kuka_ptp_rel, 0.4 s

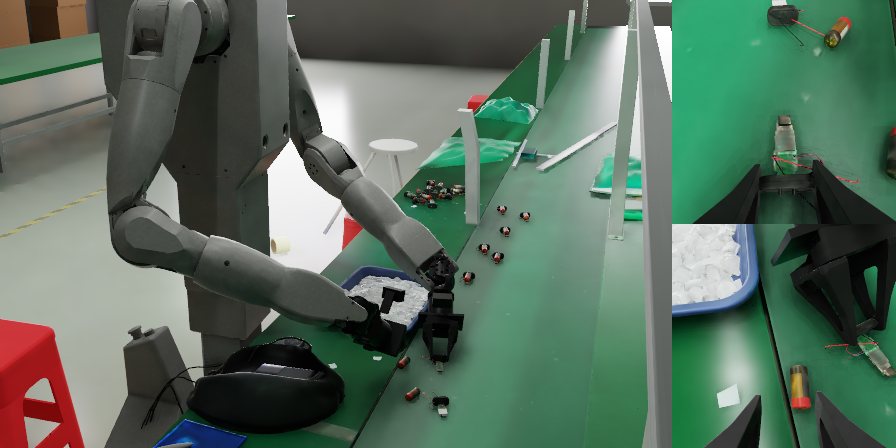R joints 0 -31 23 79 5 -1 54, 469 -158 59, 20 74 -64, 97 -26 0, 34. L joints 21 6 -38 -47 -6 -7 45, 558 -100 17, 17 -83 -54, -98 -20 0, 32. Torso joints -100. Base. Camera 811 -1599 876, -29 89 -34, 95 31 0

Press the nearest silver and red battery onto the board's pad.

R: PTP_REL {A1 -1.23, A2 1.44, A3 1.02, A4 -3.57, A5 0.22, A6 1.66, A7 -0.38}
R: GRIP(34.4)
L: GRIP(0.0)
